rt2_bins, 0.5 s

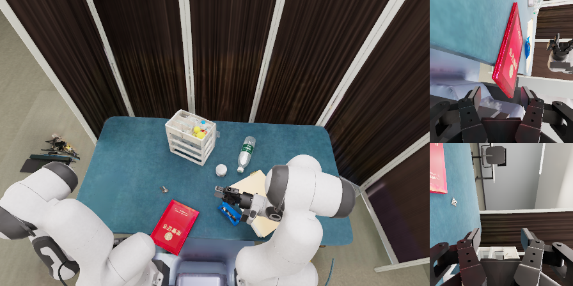R 331 -71 173, 31 95 2, 3 -3 100, 55. L 133 301 41, 24 -91 -35, 10 -33 94, 55. Camera -92 -38 1229, 54 -1 -84, 1 -100 2

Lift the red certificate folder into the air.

0 128 128 128 128 128 128 90 128 128 128 128 128 128 90
